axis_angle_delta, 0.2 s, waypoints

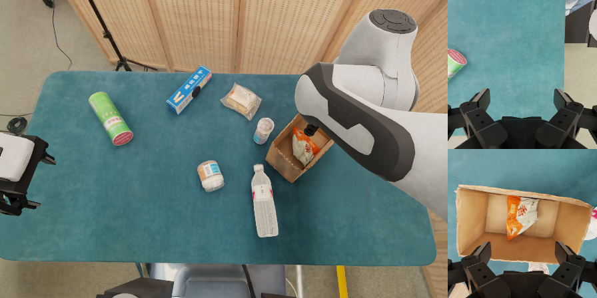R 573 -222 210, 0 0 -100, -86 52 0, 85. L 310 391 296, -2 1 -100, -100 -1 2, 85. Camera 228 -4 817, 36 4 -93, 11 -99 0

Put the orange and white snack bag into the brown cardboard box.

right position: 0.2 -0.1 0.1; rotation: -0.98 -0.17 0.03 0.3; gripper: 8.5
left position: 0.0 0.0 0.0
